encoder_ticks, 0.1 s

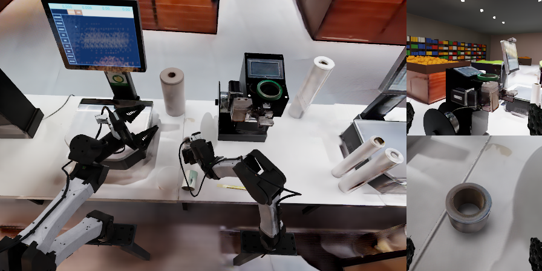R joints 45 113 55 21 16 12, 384 0 83, 74 33 -59, 41 -91 1, 93. L joints -16 51 39 34 36 -14, 263 131 454, 55 -78 30, -82 -58 1, 94. Camera -153 -41 1000, 55 0 -83, 5 -100 3
2557,3339,2675,2284,2227,2185,93,1869,2632,2490,2439,2462,1893,94

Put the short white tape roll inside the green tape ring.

2544,3378,2693,2321,2213,2164,94,1869,2632,2490,2439,2462,1893,94
